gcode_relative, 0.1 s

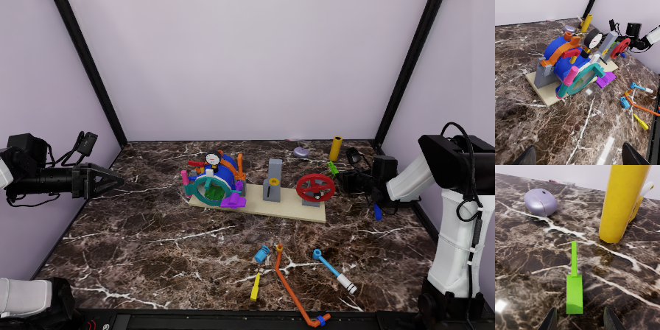R 490 -348 25, 85 32 -43, 36 -93 0, 37. L 264 323 221, 43 -82 -38, -72 -56 41, 71. Camera -173 -25 634, 76 3 -65, 2 -100 -2

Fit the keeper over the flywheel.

T1 G91 G1 X3.1 Y1.6 Z-1.4 A0.0 B0.0 C0.0 S36.3
T2 G91 G1 X0.0 Y0.0 Z0.0 A0.0 B0.0 C0.0 S70.5
